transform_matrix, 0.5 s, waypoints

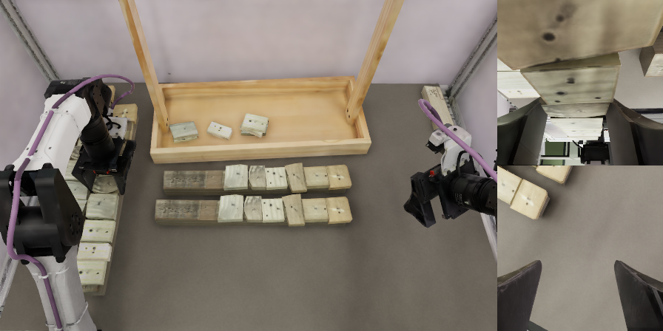R 312 -332 198, 60 35 -72, 51 -86 0, 80. L 375 335 104, -13 1 -99, -8 -100 0, 62. Camera -20 6 875, 51 1 -86, 1 -100 -1
right matrix: 0.622 0.509 0.596 0.312 0.366 -0.861 0.353 -0.332 0.692 -0.001 -0.722 0.198; gripper: 0.080
left matrix: 0.989 -0.076 -0.127 0.375 -0.075 -0.997 0.011 0.335 -0.127 -0.001 -0.992 0.104; gripper: 0.062

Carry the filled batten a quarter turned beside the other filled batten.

right matrix: 0.621 0.509 0.596 0.312 0.366 -0.861 0.353 -0.332 0.692 -0.001 -0.721 0.198
left matrix: 0.982 -0.098 -0.164 0.379 -0.096 -0.995 0.014 0.334 -0.165 0.002 -0.986 0.053; gripper: 0.021
